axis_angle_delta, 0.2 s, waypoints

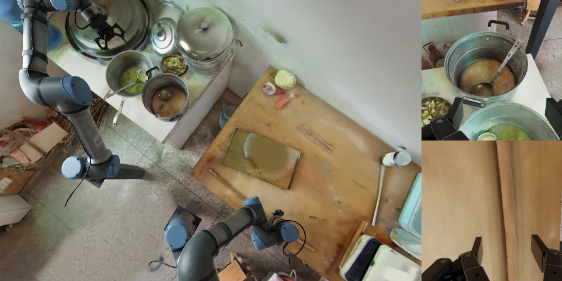R 285 -718 42, 0 0 -100, -99 13 0, 57. L 640 435 278, -21 -72 -67, -96 28 0, 88. Camera 312 -311 1295, 15 9 -99, 51 -86 0

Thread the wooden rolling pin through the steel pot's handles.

right position: 0.1 0.1 -2.3; gripper: 5.5
left position: 0.0 0.0 0.0
